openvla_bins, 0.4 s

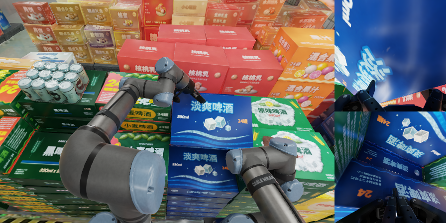R 311 201 828, -28 -17 95, -90 38 -20, 0. L 174 -75 894, 62 36 70, -39 -63 67, 88. Camera 1857, 2 -67 -74

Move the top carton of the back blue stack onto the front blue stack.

127 137 123 126 128 128 1 128 128 128 128 128 128 254
